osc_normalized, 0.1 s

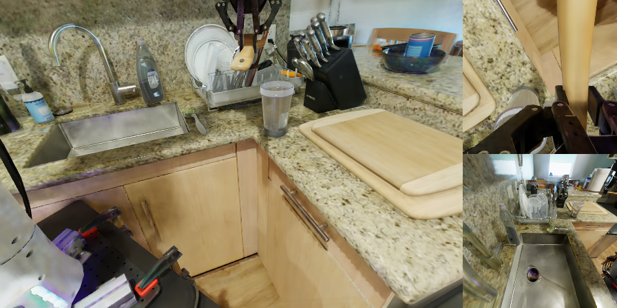R 515 -145 441, -1 3 -100, -42 91 3, 25. Camera 44 -436 522, 66 51 -55, 57 -82 -7

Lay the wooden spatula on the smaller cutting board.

[0.035, -0.081, -0.030, 0.002, -0.002, 0.032, 1.00]
